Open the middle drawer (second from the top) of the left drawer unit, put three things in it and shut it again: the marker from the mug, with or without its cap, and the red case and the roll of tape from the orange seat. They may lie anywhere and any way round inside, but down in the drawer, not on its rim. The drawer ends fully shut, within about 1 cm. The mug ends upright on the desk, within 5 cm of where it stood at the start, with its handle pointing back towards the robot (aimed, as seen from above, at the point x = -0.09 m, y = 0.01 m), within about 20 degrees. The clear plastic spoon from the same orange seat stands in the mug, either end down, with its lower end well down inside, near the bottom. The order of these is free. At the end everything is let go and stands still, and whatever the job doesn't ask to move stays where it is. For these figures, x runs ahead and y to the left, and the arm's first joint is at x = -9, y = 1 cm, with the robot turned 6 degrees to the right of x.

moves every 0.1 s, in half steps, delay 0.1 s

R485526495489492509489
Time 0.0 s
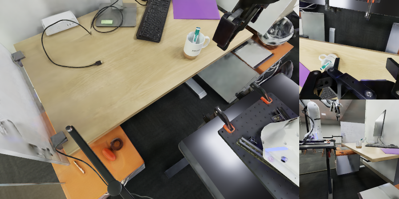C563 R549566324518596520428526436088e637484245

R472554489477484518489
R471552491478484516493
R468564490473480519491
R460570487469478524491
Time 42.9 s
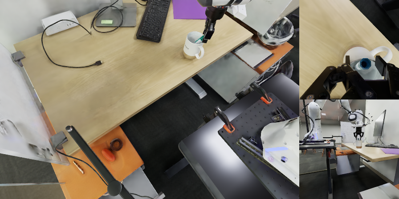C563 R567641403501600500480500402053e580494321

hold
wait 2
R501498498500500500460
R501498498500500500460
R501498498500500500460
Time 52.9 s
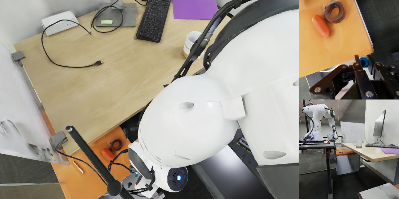C563 R489700267465592518592530526019e536536270

R515590446489476488490
R516594444491476489490
R514600437492474491490
R516588442492478491490
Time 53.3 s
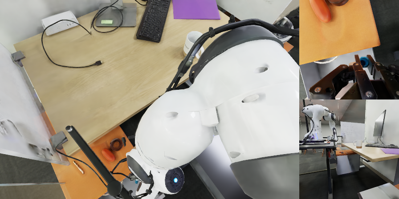C563 R488710260464593512589530535019e534546271

R519592441496478492490
R520594439497476495490
R521600435499474497490e505602497
R521588442499478497490e507590498
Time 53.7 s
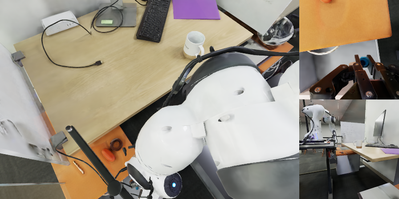C563 R487720253463592508585531543019e534557270

R525592441501478498490
R525594441502478501490
R524598438503476503490
R527588443504480501490
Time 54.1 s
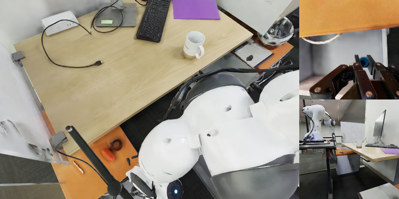C563 R487730246459591505579533552019e535568268

R527582448502480501490
R527574454502482501490
R527566461502484501490
R527560467502488501490
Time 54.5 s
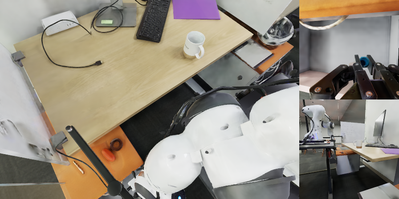C563 R487739240455589504573535558019e538577264

R528554471503488499490
R529550474501490498490
R531544476501490496490
R532542479501492496490
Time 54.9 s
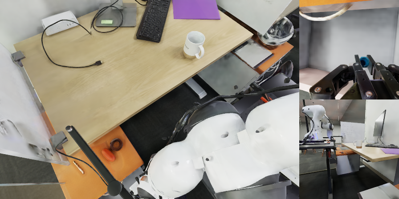C563 R487744236452587503570536562019e540583263

R531540481501492496490
R531540481501492496490
R533536483502492494490
R532532485500494494490
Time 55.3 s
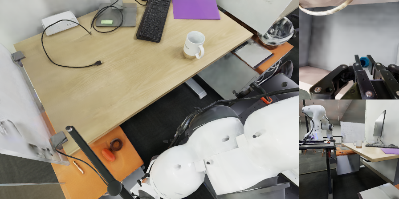C563 R487746234450587502568537563019e541586261

R532528491500494494490e514522482
R533526494501496492490
R535524495499498491490
R537524497497500489490
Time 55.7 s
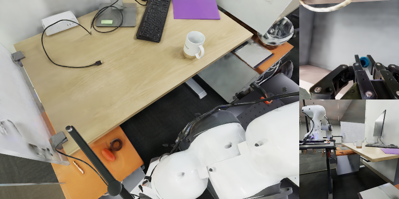C563 R487747233449586502565537566019e543587259

R532520500499502491490
R521516500500502494490e502510507
R510508501e499506508
R504502499
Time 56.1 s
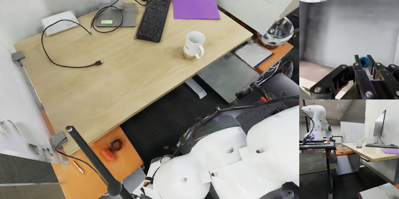C563 R491750233452588501567536565019e544589258

hold
hold
hold
hold
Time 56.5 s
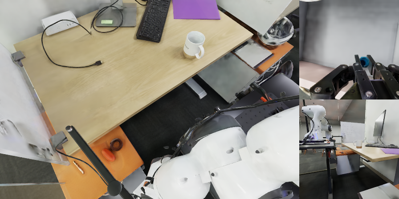C563 R491750233452588502567535565019e544589258

hold
R499498504
R500498506
R501500504
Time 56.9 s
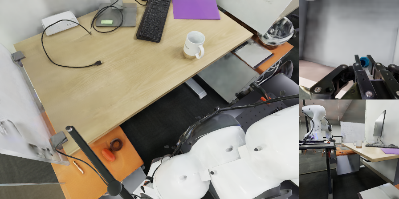C563 R491750233453588501567535565019e544589259

hold
hold
hold
R503500499500500500514
